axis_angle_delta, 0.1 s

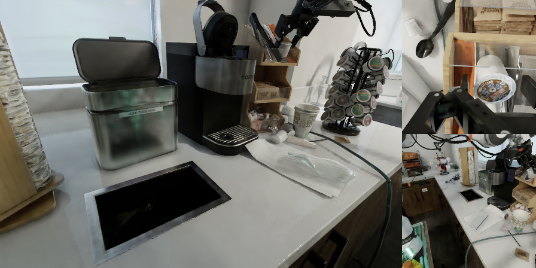R 739 -197 335, 50 -17 -85, 25 97 -5, 67. Camera 276 484 329, 74 -53 -42, -56 -82 4

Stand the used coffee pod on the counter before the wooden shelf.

position: 0.4 -0.2 0.3; rotation: -0.71 -0.64 -0.31 1.7; gripper: 6.7
